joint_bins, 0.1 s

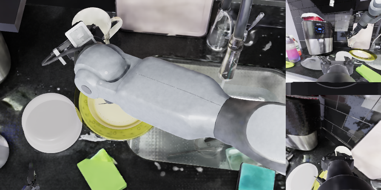R joints 34 75 -85 63 115 -26 30, 797 -7 177, 72 13 -68, 37 -90 22, 8. L joints 74 -77 -31 -116 -9 28 5, 531 196 117, 95 -17 -26, -18 -98 1, 89. Camera 185 -27 1154, 39 -9 -92, -23 -97 0

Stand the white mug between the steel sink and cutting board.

128 128 128 128 128 128 128 0 128 128 128 128 128 128 128 255
